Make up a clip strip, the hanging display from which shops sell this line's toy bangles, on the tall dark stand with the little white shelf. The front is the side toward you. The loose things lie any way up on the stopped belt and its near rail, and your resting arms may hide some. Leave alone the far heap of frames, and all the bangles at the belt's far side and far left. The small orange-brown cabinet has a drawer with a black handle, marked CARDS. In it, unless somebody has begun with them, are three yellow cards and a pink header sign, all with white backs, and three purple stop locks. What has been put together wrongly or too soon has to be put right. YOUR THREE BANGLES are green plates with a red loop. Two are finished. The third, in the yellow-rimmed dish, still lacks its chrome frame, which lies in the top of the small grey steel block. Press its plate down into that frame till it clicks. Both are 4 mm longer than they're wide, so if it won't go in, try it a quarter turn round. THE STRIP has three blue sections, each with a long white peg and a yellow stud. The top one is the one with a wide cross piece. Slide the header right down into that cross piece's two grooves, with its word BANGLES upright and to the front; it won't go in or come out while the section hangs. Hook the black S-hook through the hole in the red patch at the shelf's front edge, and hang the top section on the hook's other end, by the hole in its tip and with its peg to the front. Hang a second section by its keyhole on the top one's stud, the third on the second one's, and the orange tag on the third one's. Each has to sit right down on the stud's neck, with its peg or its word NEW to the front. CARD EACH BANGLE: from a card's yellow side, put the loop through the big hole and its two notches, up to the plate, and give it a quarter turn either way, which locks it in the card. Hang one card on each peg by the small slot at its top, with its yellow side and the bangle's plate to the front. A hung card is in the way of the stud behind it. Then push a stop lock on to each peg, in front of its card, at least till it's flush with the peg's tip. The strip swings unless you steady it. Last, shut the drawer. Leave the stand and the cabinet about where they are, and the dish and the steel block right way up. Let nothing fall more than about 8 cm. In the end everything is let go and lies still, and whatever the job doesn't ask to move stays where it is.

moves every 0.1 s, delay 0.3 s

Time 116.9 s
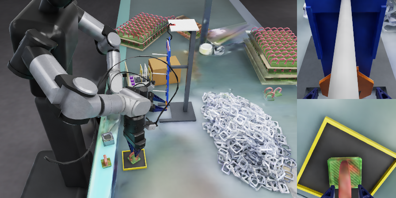C539 R482732437500600500560500420027e446625402 L522727514594533504504499400064e445660561

R499508500
R499508499
R499507499
R499504499500499500474
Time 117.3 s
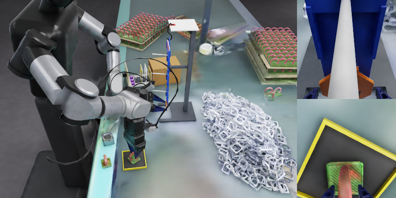C539 R482735437500600500560500420027e446627403 L522727514594533504504499400064e445660561

R499501499500499500474
R499500499500500500488
R499501499500500500490
R500501498500500500490
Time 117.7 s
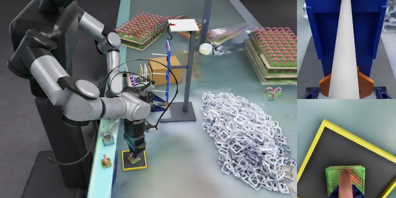C539 R482736437500600500560500420012e446628403 L522727514594533504504499400064e445660561

R500500499500500500490
R499500499
hold
hold
hold
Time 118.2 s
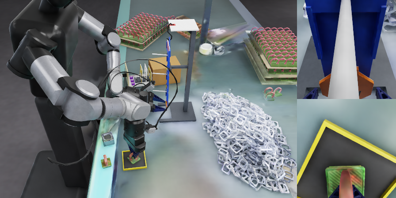C539 R482736437501600501560500420012e446627402 L522727515594533504504499400064e445660562

hold
R500486500 L486495500
R499472500 L473490499
R493473511500503499490 L471492499
R482482522500506499490 L474492499
R479488523501505499490 L479493500
R479491521501505499490 L481494500499500502500e492506510
R476492523501506499490 L481493502498499502500e491507512
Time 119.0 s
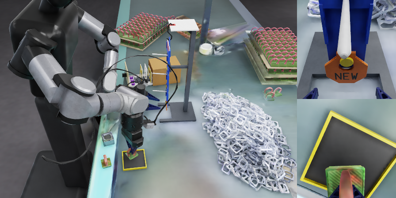C539 R477728440500600499555499417012e445623400 L511723514594533504505499400064e444661565

R474492525501506500490 L479493503497498503500
R485495515 L488495501
R485496516501503499490e498508500 L493496502495497504500
R478494521501506499490e498510501 L493495505492495506500e493504512
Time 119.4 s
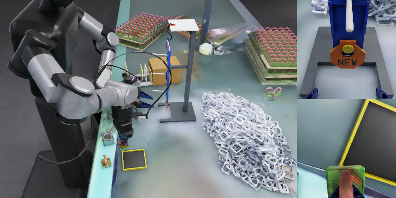C539 R467724448501600500546499411012e444623400 L503720514593536504506497400064e442662569

R472493528502506500490 L492494505491494506500e491505514
R486495517 L495497504495496504500
R484495517501502500490 L496497503495497504500
R479493521500506499490 L495496505493496506500
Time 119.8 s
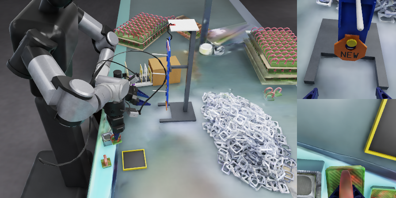C539 R459722455502600500538499408012e444626400 L499718515590542506512488401064e440663572

R473493527501506499490 L494494505491495507500
R484496516 L497496503494496504500e492504508
R494498505 L496495504493495505500e489506509
L491494506488493509500
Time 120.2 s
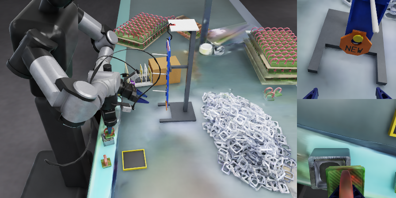C539 R451720463504600500530499405012e445628402 L497716516586550506519480404064e439664575

L491491507486492510500
L491491507487492510500
L492491507487492510500
L492491507486492510500e487504512
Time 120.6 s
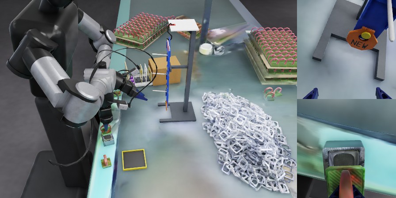C539 R449720464503600501531500405012e446630404 L494714518580560506530469410064e435665580

L492490507486492509500e485505511
L491491507487491510500
L491491506487491510500
L492490506486492509500
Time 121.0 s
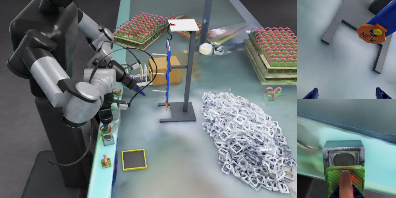C539 R449720464503600501531500405012e446630404 L490711521569572501546457422064e432665585

L492491508487492509500
L492490507487492509500
L492490507487492510500
L492490507487491509500
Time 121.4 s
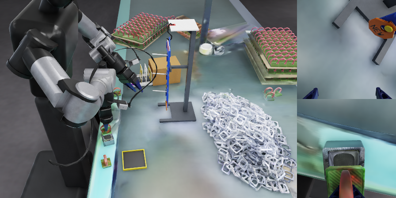C539 R449720464503600501531500405012e446630404 L485708523558581494561451438064e427666589

L493490507487491509500
L491491507486492510500
L493490508487492509500e491492519
L492491508487492509500e491491519
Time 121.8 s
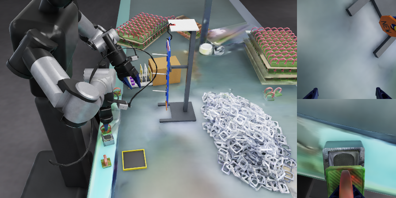C539 R449720464503600501531500405012e446630404 L481705525546587483575452456064e423665594

L493491507487492509500
L493491508487491509500
L493490508487491509500
L492491508487491510500
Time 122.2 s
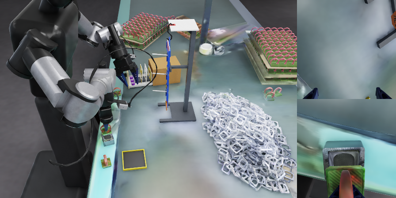C539 R449720464503600501531500405012e446630404 L477701527536588470586456475064e418664600

L492491507488491510500e484495512
L492492508488491509500e483496511
L493492508488493508500
L494494507490494507500
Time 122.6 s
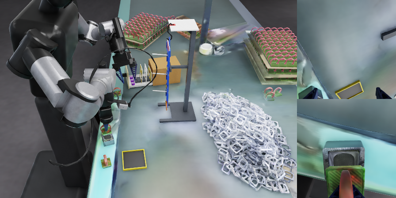C539 R449720464503600501531500405012e446630404 L472697529527586457594467494064e411663603

L497495506493494506500
L498497503496497503500
L499497503496498502500
L497497502495497504500
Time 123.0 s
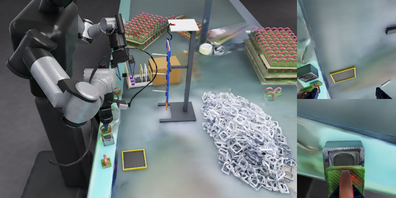C539 R449720464503600501531500405012e446630404 L469694531523581446597478507064e404663606

L497497503495496504500
L497496502494497504500
L497496503495497504500
L499498502498498502500
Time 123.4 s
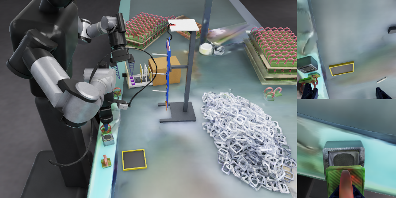C539 R449720464503600501531500405012e446630404 L468693532521579442598483512064e402663606

hold
hold
hold
R500507501500500501490
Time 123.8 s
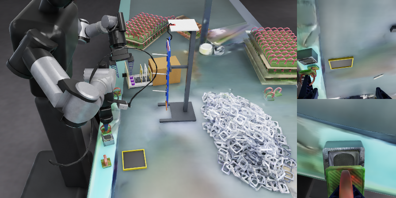C539 R449720464503600501531500405012e446630404 L467693533520577439598487516064e400663606

R500511501
R499512501
R499508501
R498507501500501502490
R498507501
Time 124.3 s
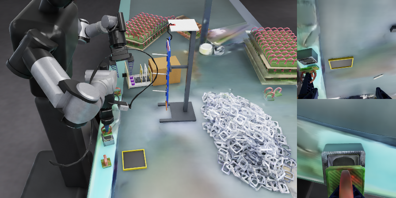C539 R450723464503600501531500405012e446631404 L467693533520577439598487516064e400663606

R499508501
R499508502
R499508501
R498507501499500501490
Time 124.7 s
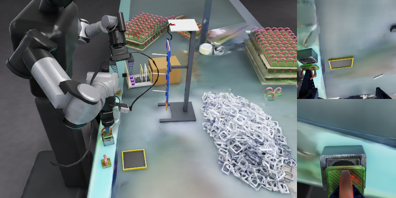C539 R450725464502600501530500405012e446633405 L467693533520577439598487516064e400663606

R498504501
hold
hold
hold
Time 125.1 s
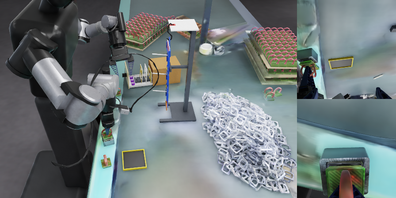C539 R450727464501600500530500405012e446634406 L467693533520577439598487516064e400663606

R500502500
R500504500
R500504500
R500504500
R500505500
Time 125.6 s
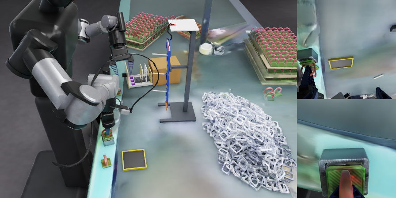C539 R450728464501600500530499405012e446635406 L467693533520577439598487516064e400663606

R500505499
R500504500
R500504500
R500505500
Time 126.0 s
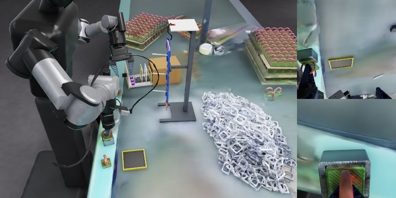C539 R450729464501600500530499405011e446635406 L467693533520577439598487516064e400663606

R500506499
R500506499
R500506499
R500506499
R500505499
R500504499
R500504499
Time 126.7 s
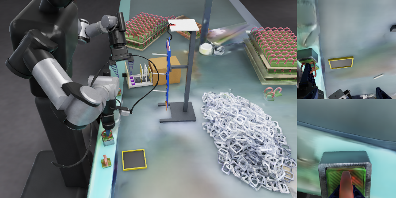C539 R450730465501600500530500405012e446635406 L467693533520577439598487516064e400663606

R500504499
R500504499
R500504499
R500504499
R500504499
R500504499
R500504499
R500504499
R500504499
R500504499
R500504499
R500499499
R500494499
R500488499
R501484499
R501478500
R501473500
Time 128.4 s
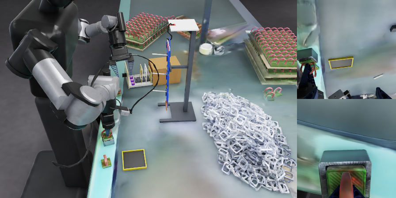C539 R449728464500600500530499405012e446634406 L467693533520577439598487516064e400663606

R502483501
R502495500
hold
hold
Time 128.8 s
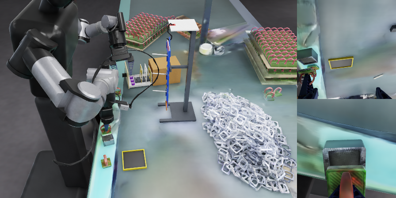C539 R450719464501600500530500405012e447630405 L467693533520577439598487516064e399663606

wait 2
R506495513507500500490 L502503491498500496500
R513490527513500499490 L504506481497499492500
R514490525512501498490 L501508481498500494500
R513491525512501498490 L501508481498500494500
R514490528513500498490 L503509480497500493500
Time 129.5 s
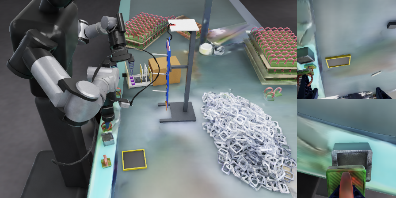C539 R452717470501600509530509405012e446629404 L469694529525574438597481517064e398665604

R513491524511500499490 L500507481497500494500
R514491524512501499490 L500505491
R516489528514501498490 L498502498
R513491524512501498490
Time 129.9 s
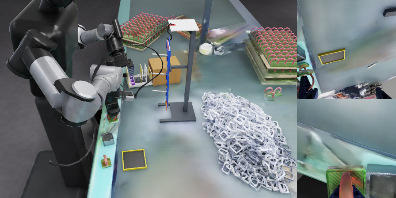C539 R457713481503596527531525408012e445628402 L470696521533569435594472518064e394668599

R513491524512500499490e495510500
R514489528513500499490e495512501
R513490526512501499490
R512491526512501499490
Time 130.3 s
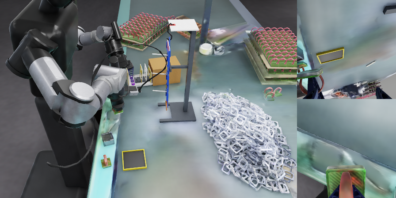C539 R462709492505589544531541414012e444630402 L470697520533569435594472518064e392669598

R514491527513501499490
R512491524512500499490
R507495513506500499490
R506496511505501499490
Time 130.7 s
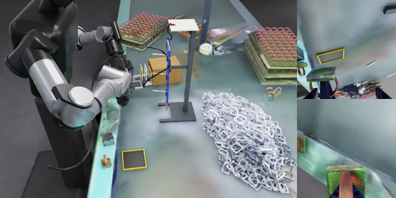C539 R468704504507579561531556423012e443633402 L470697521533569435594472518064e392669598

R507495514506500499490
R506496513506500500490
R505497510505500500490
R504498508504500500490
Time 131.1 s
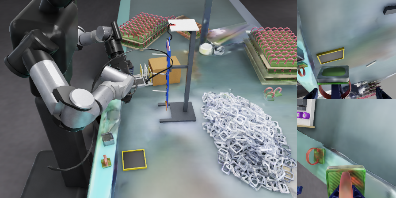C539 R471702509508573568532563429012e442636403 L470697521533569435594472518064e392669598

R503497507503501500490
R503498506503501500490
R503498506
R503498506502500500490
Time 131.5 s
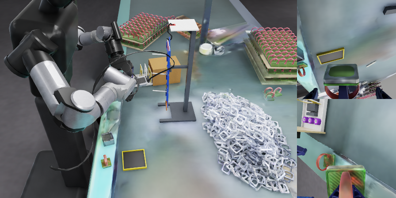C539 R473701513508569572532567432012e443638405 L470697521533569435594472518064e392669598

R503497507503500499490
R502498504
hold
hold
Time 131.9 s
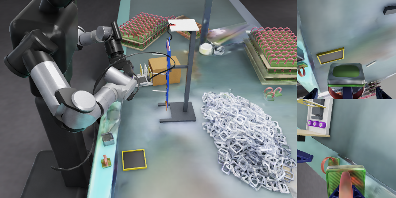C539 R474700515509566574532569435012e443638405 L470697521533569435594472518064e392669598

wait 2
L503504494500501500500
L505508490
L505508488499501499500
L503505492
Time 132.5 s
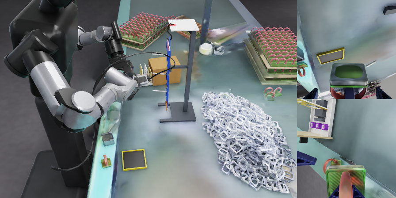C539 R474700515509566575532569435012e442639405 L470697520533569436594472518064e392669598

L502505494
L502505494
L501504494
L501504494
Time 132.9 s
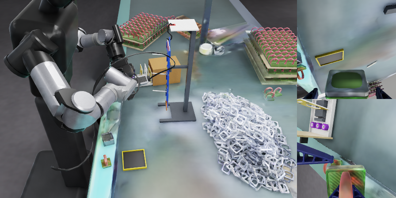C539 R474700515509566575532569435012e442639405 L472700517533568435594471517064e394671596

L502504494
L502504494
L501503495
L500501497500501500467
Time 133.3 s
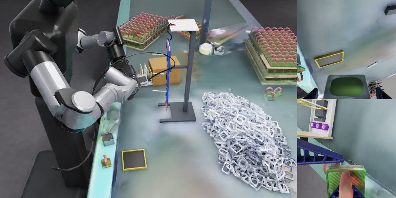C539 R474700515509566575532569435012e442639405 L473702516533568435594471517064e394671594

L500500498500501500467
L499500498500500500480
L499500499500500500488
L499500499500500501488
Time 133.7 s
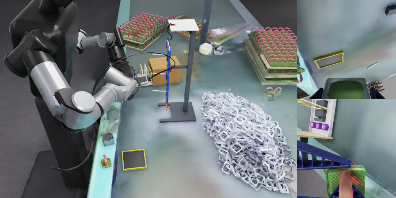C539 R474700515509566575532569435012e442639405 L474702515533568435594471517044e395672594

L499500499500500501488
L500500499
hold
hold
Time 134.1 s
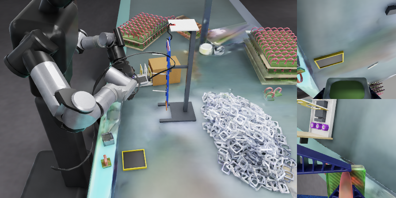C539 R474700515509566575532569435012e442639405 L473702515533569435594471517044e395672594

hold
R500500501500500500514
hold
R500500500500500500496
R500500500500500500488
R500500500500500500494
hold
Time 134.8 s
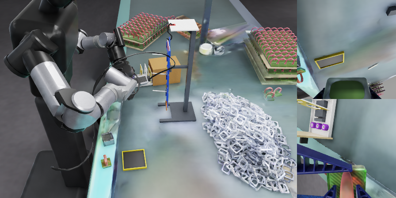C539 R474700515509566575532569435018e442639405 L473703515532569435594471517044e395672594

hold
hold
R500500500500500500510
R500500500500500500510
R500500500500500500506
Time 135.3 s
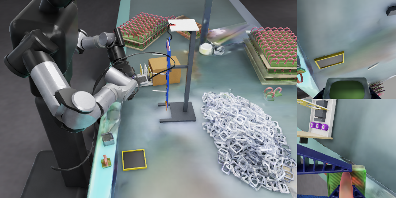C539 R474700515509566575532569435013e442639405 L473703515532569435594471517044e395672593

hold
hold
hold
R499493492
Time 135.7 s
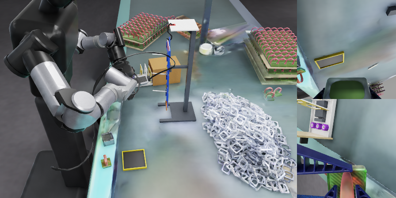C539 R474700515509566575532569435022e442638404 L473703515533569435594471517045e396672593

R498488486
R500487484 L500502501
R499490487 L500502501
R500492489 L500502501
R500494491
R501495493
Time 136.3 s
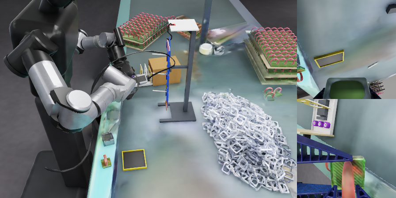C539 R473695510508566575532569435022e440635401 L473702514533568435594471517045e396672593

R501496494
R501496494
R500496494
R500496494
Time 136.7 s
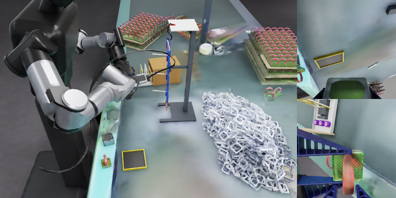C539 R473693508508566575532569435022e439632399 L474702514533569435594471517045e396672593

R501498496500500500509
R501500498500499500509
R501501498499500500514 L499500500506514487490
R501500499499500500510 L500500500512527473490
